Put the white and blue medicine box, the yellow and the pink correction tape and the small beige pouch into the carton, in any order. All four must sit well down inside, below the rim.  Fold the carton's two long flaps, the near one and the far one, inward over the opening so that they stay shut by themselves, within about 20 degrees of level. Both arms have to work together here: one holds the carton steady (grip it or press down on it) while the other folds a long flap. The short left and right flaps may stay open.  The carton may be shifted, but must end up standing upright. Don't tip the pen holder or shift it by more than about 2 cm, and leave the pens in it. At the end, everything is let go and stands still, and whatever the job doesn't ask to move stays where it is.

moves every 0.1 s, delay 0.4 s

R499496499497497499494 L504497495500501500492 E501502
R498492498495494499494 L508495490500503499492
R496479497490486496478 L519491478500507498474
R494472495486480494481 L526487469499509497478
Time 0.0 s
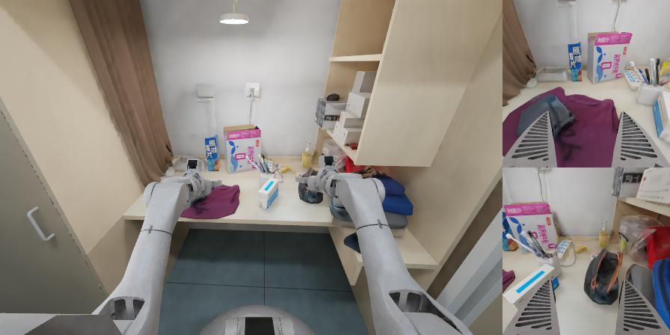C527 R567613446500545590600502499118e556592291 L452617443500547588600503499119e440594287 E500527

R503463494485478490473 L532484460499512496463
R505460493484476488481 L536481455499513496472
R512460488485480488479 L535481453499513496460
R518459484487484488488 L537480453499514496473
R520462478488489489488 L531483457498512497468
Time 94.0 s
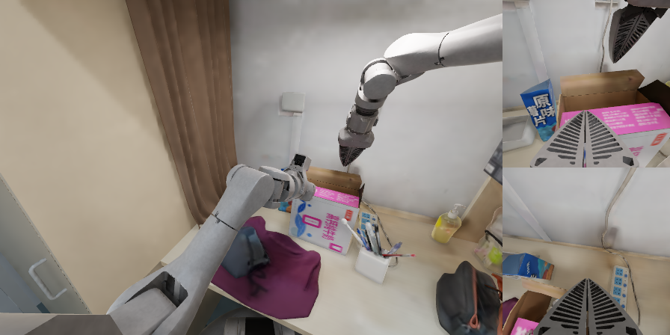C527 R589587426511591541596501472000e604500313 L555600408551547572581502441000e452584297 E500527

R487506476
R488510479
R492512485
R496512491
R499511495
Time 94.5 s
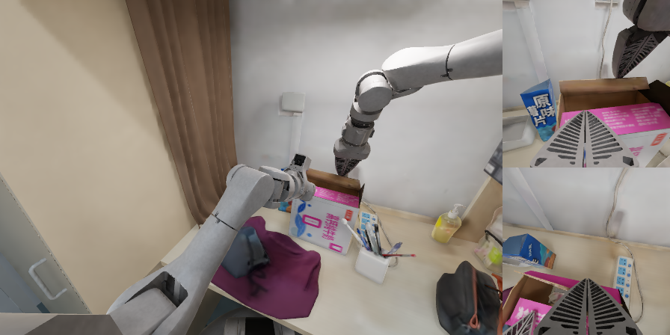C527 R583592416511591540596500473000e609502308 L555600408551547572581502441000e452584297 E500527

R500513497
R500514497
R499514497e498498501
R499512497e498497501
R497505500
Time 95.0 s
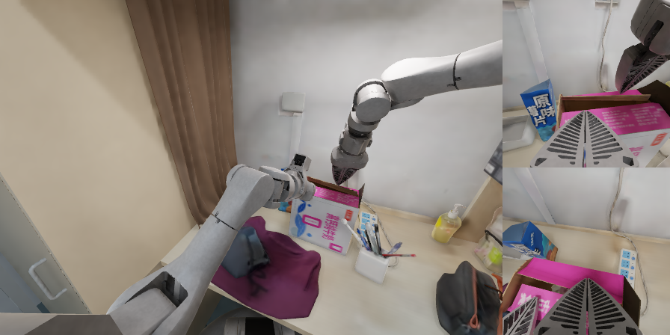C527 R580597411510591540596501473000e613502305 L555600408551547572581502441000e452584297 E500527

R497502500
R498502499
R499502499
R499502499
R499502498
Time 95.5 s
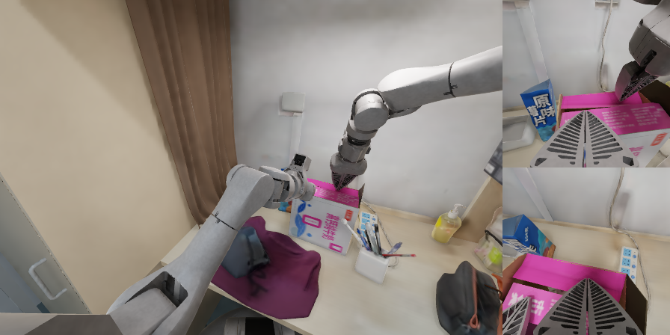C527 R580601410511591540596500473000e612502305 L555600408551547572581502441000e452584297 E500527

R499502499
R499502499
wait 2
R500493499500500500514 L498495497
R500485499500500500506 L496489495
R500466497500500500525 L489476487500500500514
R498452494500499500521 L484466479501500500512
R497457497501499500525 L485471478501500500521
R498470498501500499515 L488479481500500499514
R499484499501500499508 L489484484500500499516e479495506
R498492501 L485485491501499501511
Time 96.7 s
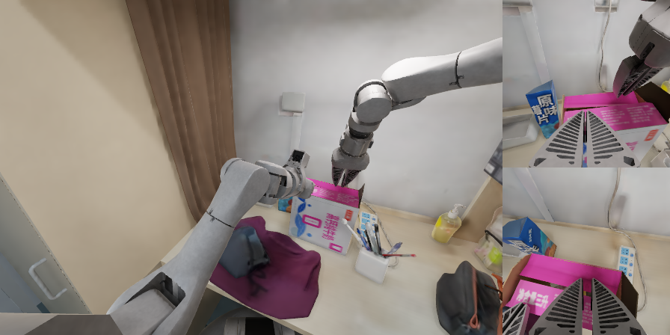C527 R580597409511591539596500472014e613500305 L553597405551548571581502441002e452585297 E500527

R499496501e496489499 L484485495502499501512
R500496501e496488499 L487486495502499501508
R498493503 L492492498501499500505
R499498501 L495495503
L499495503
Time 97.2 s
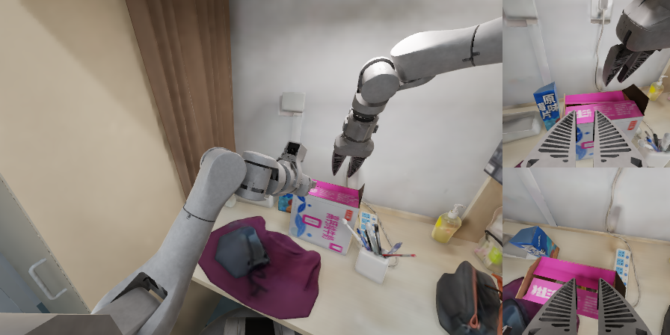C527 R580585407511591539596500472038e613495302 L547586394552549570580501440033e445584297 E500527

L500495502
L500495502
L501496501
L501497501
hold
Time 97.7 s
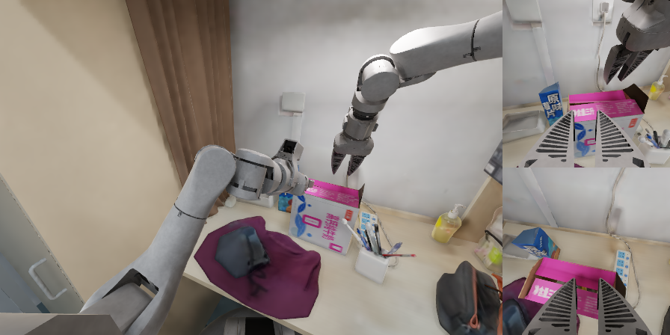C527 R579584407511591540596500473038e612493302 L544585393551549571580502441039e442583298 E500527

hold
hold
hold
hold
hold
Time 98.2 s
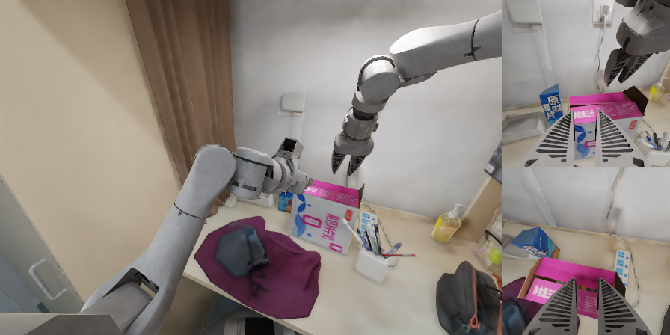C527 R579584407511591540596500473038e612492302 L544584393551548571581502441039e442583298 E500527

hold
hold
hold
hold
hold
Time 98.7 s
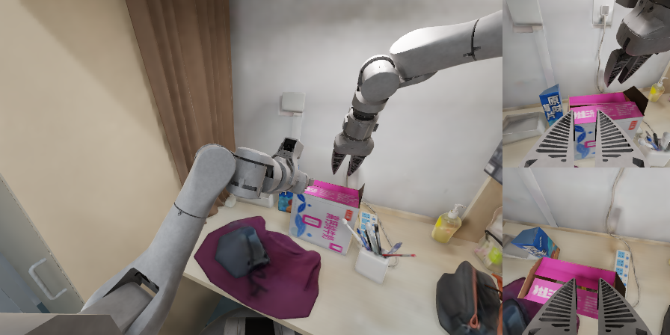C527 R579584407511591540596500473038e612492302 L544584393551548571581502441039e442583298 E500527

hold
hold
hold
hold
hold
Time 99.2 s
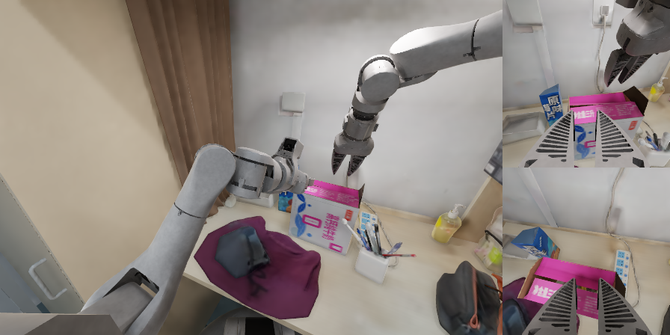C527 R579584407511591540596500473038e612492302 L544584393551548571581502441039e442583298 E500527

done
